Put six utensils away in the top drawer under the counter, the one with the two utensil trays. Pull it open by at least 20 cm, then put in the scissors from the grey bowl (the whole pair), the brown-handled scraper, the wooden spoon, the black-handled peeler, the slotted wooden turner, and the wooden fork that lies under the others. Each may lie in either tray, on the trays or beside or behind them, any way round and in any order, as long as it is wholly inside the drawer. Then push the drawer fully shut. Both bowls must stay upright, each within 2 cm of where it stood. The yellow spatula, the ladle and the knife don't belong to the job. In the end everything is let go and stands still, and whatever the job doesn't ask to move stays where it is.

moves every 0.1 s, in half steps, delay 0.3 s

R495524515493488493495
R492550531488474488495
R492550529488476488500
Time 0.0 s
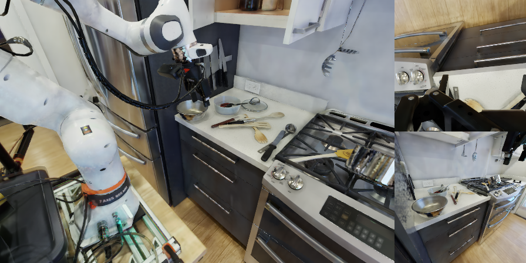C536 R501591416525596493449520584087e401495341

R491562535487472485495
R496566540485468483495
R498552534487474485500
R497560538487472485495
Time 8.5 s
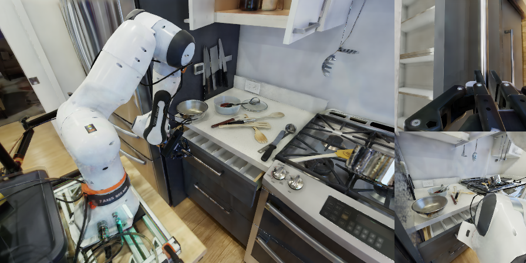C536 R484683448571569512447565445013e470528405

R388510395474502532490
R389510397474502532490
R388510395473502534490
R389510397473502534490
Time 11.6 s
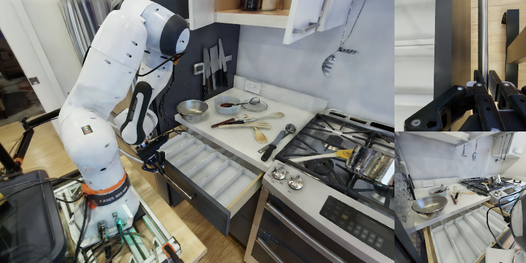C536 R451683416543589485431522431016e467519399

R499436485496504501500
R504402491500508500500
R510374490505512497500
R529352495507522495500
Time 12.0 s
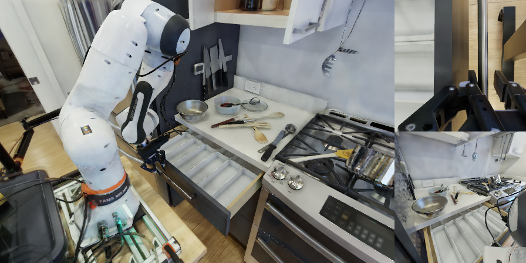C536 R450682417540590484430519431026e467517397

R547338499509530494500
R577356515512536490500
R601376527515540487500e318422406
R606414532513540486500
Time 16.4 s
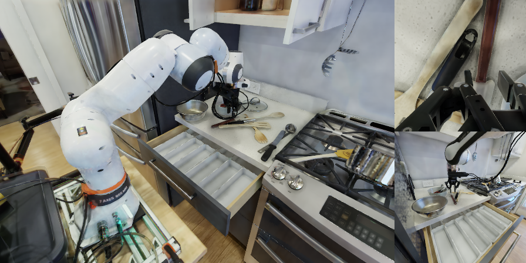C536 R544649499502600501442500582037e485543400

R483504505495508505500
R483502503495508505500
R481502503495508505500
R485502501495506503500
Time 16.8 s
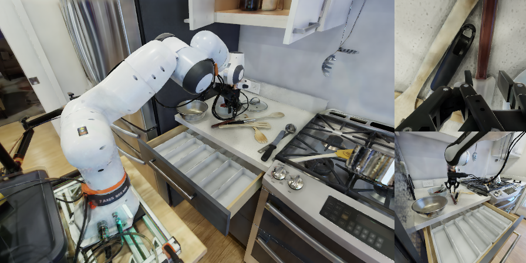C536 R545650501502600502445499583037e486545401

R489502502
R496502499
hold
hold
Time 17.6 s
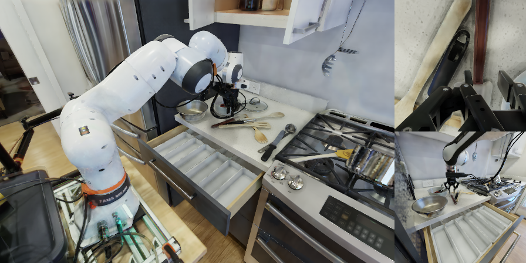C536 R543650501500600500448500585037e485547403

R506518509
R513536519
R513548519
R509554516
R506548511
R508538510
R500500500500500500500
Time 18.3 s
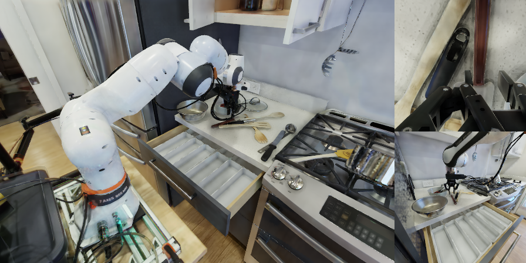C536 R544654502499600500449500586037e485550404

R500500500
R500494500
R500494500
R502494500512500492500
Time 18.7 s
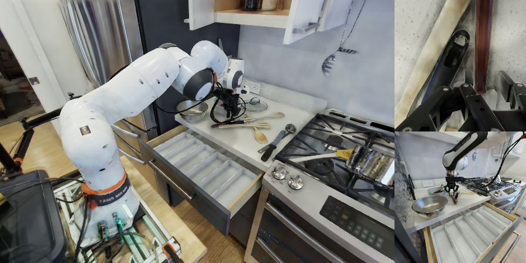C536 R544658502498600499450500586037e485553405

R504494503522500482500
R502496498531500475500
R496496487534498472500
R490496476532498470500
R485496471532498470500
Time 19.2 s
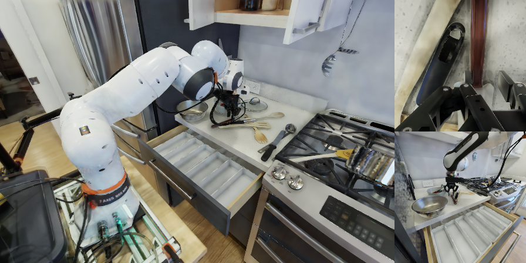C536 R545658505502600507450495587037e486552404

R479496470523498478500
R475498469510498488500
R477494473503496494500
R480494478
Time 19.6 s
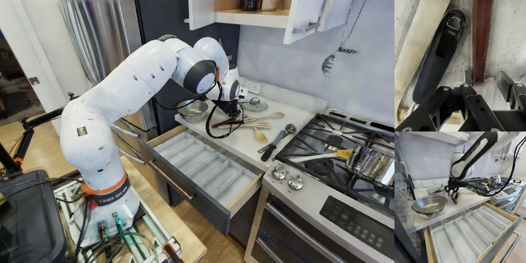C536 R548660506516596524450487585037e487545399

R483494482
R485496485
R487496485503498496463
R487496485503498496463
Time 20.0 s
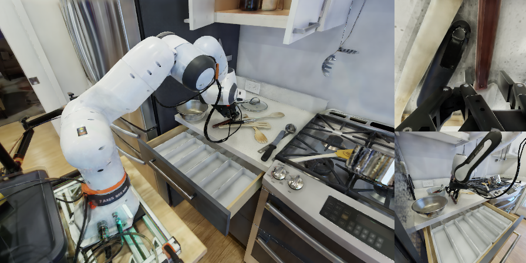C536 R547661505518595527449486585037e487543398

R487496485501498496465
R485496485501496496474
R484494487500496498482
R488494488500498498482
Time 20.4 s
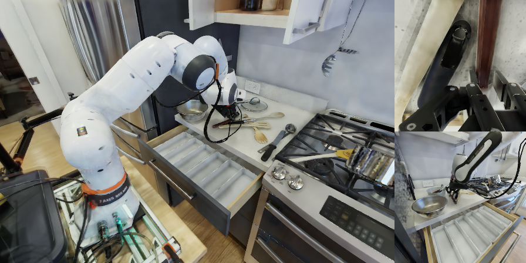C536 R547661505519594527449486585021e487542398

R494494491500500500482
R497496495
hold
hold
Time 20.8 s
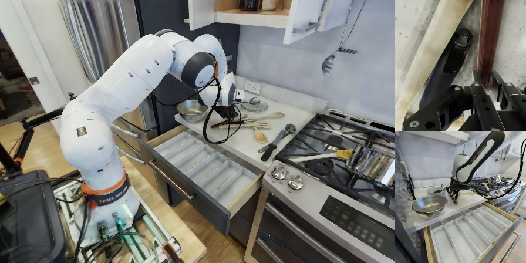C536 R545660503520594528448486584017e486541397

R501500504
R501502504
R501502504
R501502504
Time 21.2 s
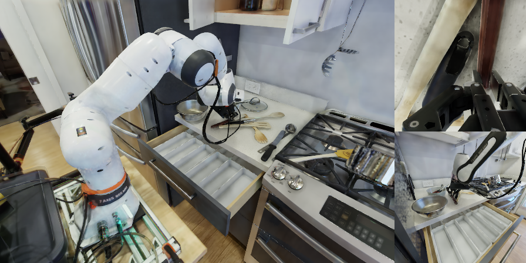C536 R545659502520594528448486584017e486539397

R501502504
R501502504
R501502504
R501502504
R501502504
R501502504
R501502504
R501502504
R501502504
R501502504
R501502504
R501502504
R501502504
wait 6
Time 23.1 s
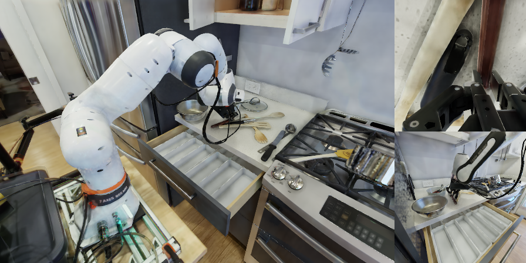C536 R545660503520594528448486584017e486540397

R498462491498504500490
R495426485498510500490
R487390459494522499490
R477366428492532500490
R463384397487538502490
R453414375485540503490
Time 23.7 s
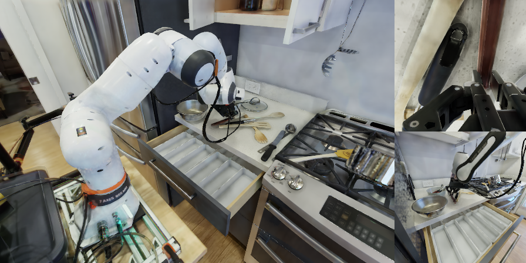C536 R546656504521593529450485585017e485538396

R452446369485538503490
R451474364487538504490
R451490364487538504490
R453496371489538502490
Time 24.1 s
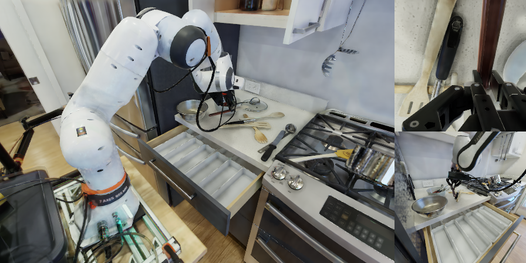C536 R544640498525594523465487593017e479525393

R453496373489538502490
R453494373490538500490
R456494378492536500490
R457494376492538499490
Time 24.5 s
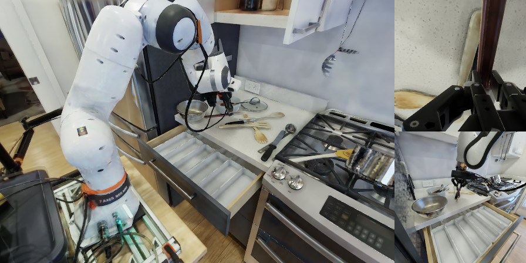C536 R539640483526595514483490598017e472516389

R457494374490538498490
R458494378490536498490
R456494378490536498490
R455494373490538498490
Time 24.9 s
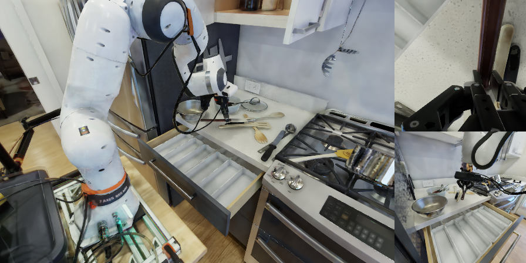C536 R535642470527596506501493600017e467510386

R456494378490536498490
R457494376490536498490
R457494376490538498490
R456494378490536498490
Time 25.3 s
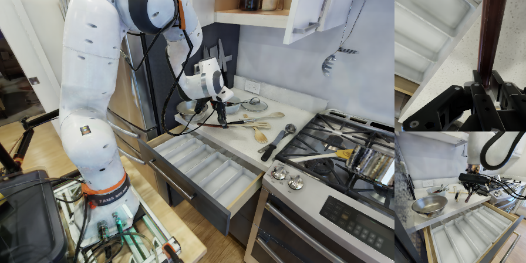C536 R530643456527596498519496598017e462506383

R456498380490536498490
R454502379490536498490
R456506380490536498490
R457520386490534498490
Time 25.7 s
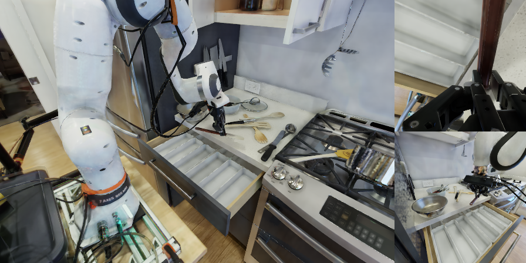C536 R526645443525596491536500593017e459503380

R458532390490532498490
R459542394492532499490
R467530418494524499490
R470544433496518499490
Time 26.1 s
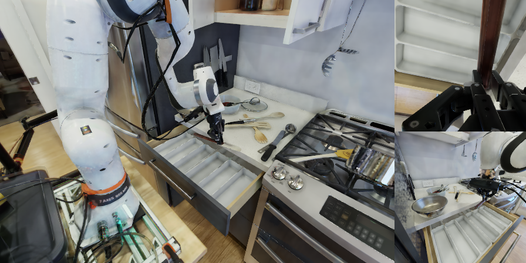C536 R522648429523596483552503585017e457501378

R474560444498516500490
R474580446498516500490
R476570457500512502490e527526532
R478576463500510502490e531534541
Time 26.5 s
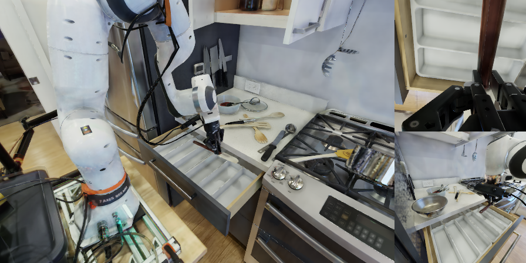C536 R518654418521595477562505578017e458501378

R481580470500508502490
R485586473500508500490
R490574478
R494568480
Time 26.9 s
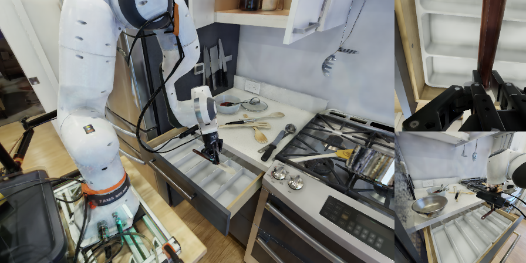C536 R516664413519595474566507574017e463506383

R495560483502504500490
R497552485
R495544485502504500490
R494538487
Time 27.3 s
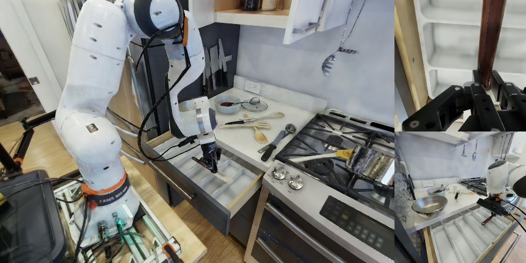C536 R514675410518595473568507573017e467512389

R494530489
R496526489502504500490
R496522489
R494522489
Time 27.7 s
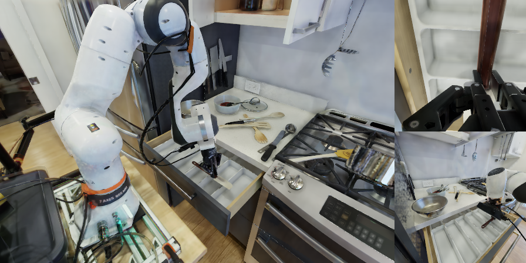C536 R514681409518595473569507572017e470516392

R494522489
R494516491
R494512491
R493506493
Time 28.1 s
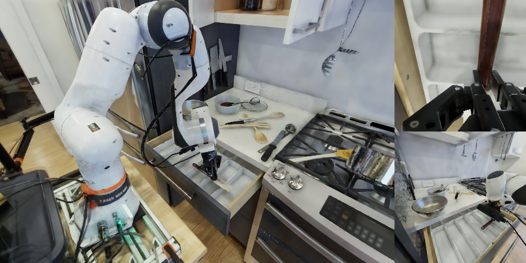C536 R514684408518594472570507571017e472519394

R493502493
R493500493
R493500493
R494500491
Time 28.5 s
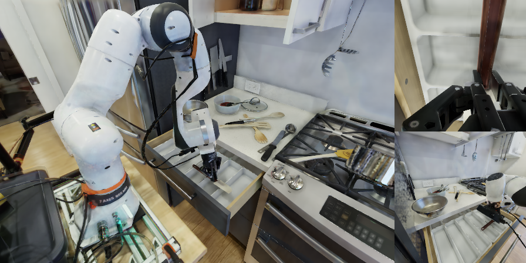C536 R514686408518594472570508571017e472521395

R491500492
R491498494
R493498497
R494496497
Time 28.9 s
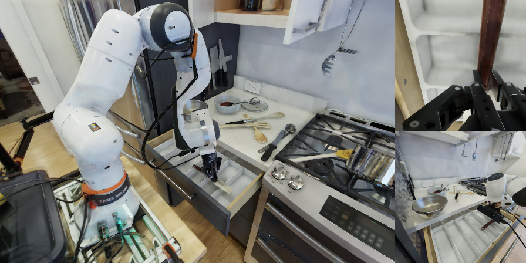C536 R515686408518595473570507571017e473521395

R498496500
R500496500
R500496500
R500494500
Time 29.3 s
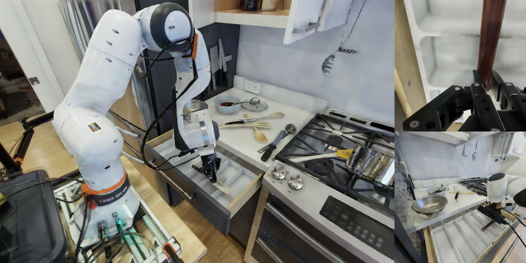C536 R513687407517595473571507571017e473521395

R500496500
R500494500
R500496500
R500496500
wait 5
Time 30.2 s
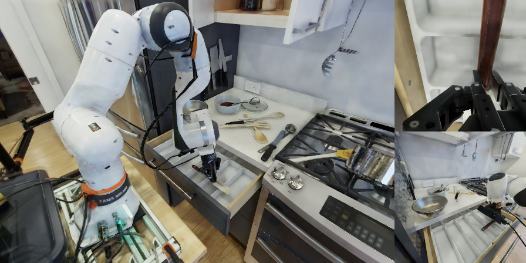C536 R513686407517595474571507571017e472520395

R502500498498500500514
R502498500498500500514
R502498498498500500514
R500498498498500500507
R503462507
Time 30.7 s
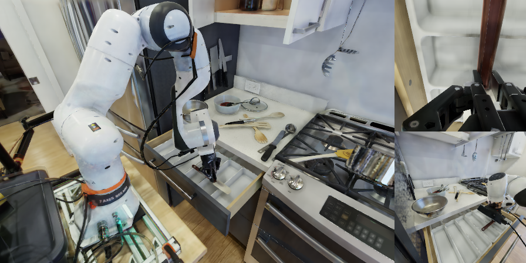C536 R513686407517595474571507571020e472520395

R503424517500498500500
R505380527500494502500
R502348531501492504500
R503334535501488506500
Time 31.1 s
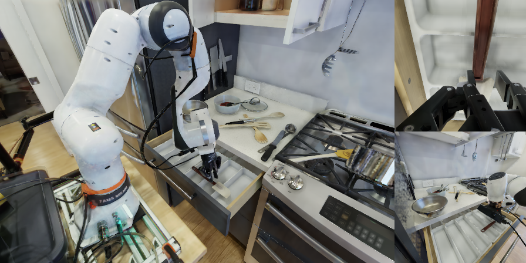C536 R514684408518595473571506570031e471518394

R503334539502486509500
R506356564504476511500
R508380587505468515500
R510424596505464517508
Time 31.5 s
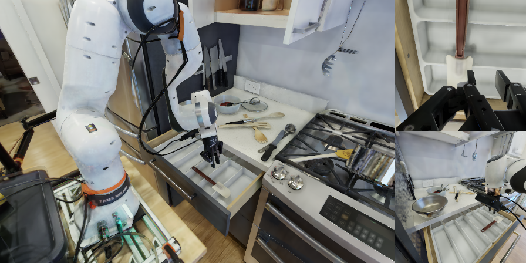C536 R516665415519595475568506573030e463507385

R518460599505464517508
R524486598505464517506
R523502572503474515500
R524514576503476515500
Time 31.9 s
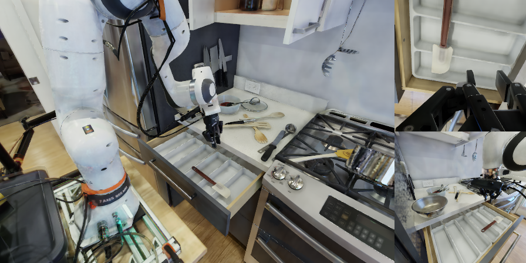C536 R517646428518596481556506583035e454499377

R527520584505474517500
R528520601506470520500
R525520582505476515500
R527520584505476515508
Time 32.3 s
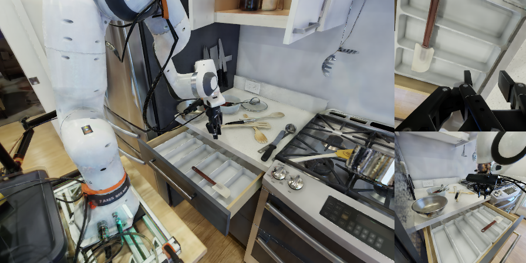C536 R519643438517598486543506590038e455500379

R526520590505474517508
R527520603506470520506
R525520584505476517500
R526524588505476517500
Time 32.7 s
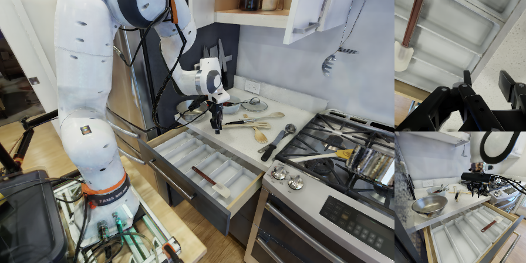C536 R522643449514599490530505595043e459504382

R525526592505476517500
R525526603507474518500
R523526592507478518500
R523530584505480515505
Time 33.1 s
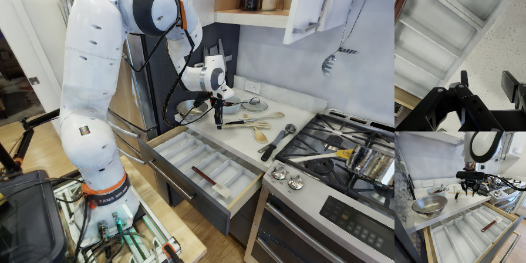C536 R524643460511599494517504598046e464508385

R523534574505484515505
R520534567505488515500
R517532560506490513500
R515530552504492513500
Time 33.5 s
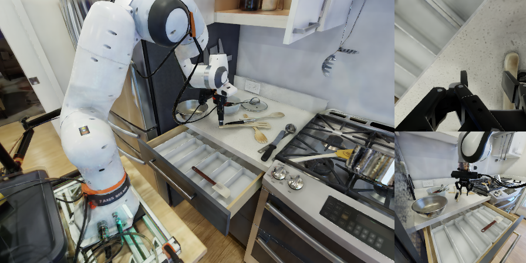C536 R527645471508600497506503600048e469514389

R512526545504492513500
R509522540504494511500
R509522538504494511500e520538522
R507520536504494511500
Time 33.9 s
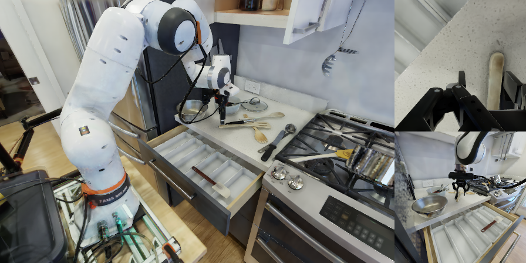C536 R529647477505600498501502600051e473518392

R507520536502494511500
R507520530500496508500
R507520526500498508500
R506518520500498508500
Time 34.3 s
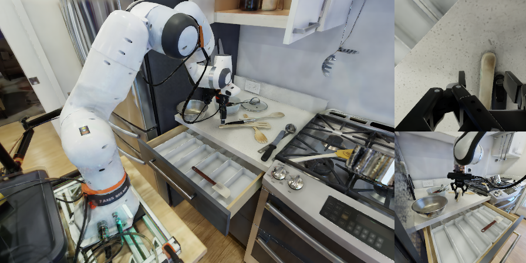C536 R529648481504600499498501600051e474521393

R505518515500498508500
R506516513501498506500
R506516513501500506500
R506514513501500506500
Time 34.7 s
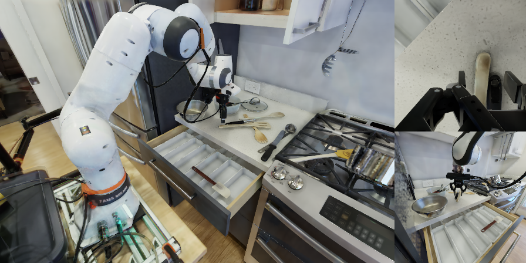C536 R530649482503600499497501600051e475522395

R504510509
R503506507
hold
hold
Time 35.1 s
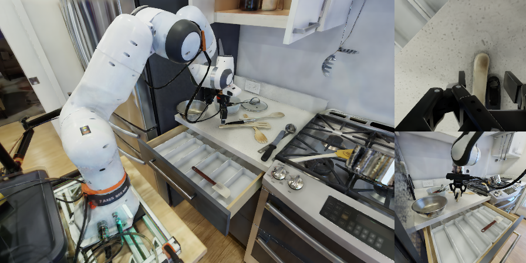C536 R530650484501600499496501600051e476524396

R498496498
R498496498
R499496496
R499496496
